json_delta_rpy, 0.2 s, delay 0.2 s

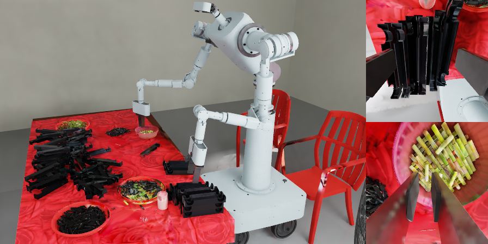R 388 -643 80, 1 0 -100, -48 88 -1, 17. L 374 327 160, 14 -2 -99, -14 -99 0, 88. Camera 927 1671 964, -33 -88 -34, -94 35 0

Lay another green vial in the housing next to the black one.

{"right": {"position": {"x": -1.5, "y": 0.8, "z": -9.3}, "grip": 0.18}, "left": {"grip": 0.99}}
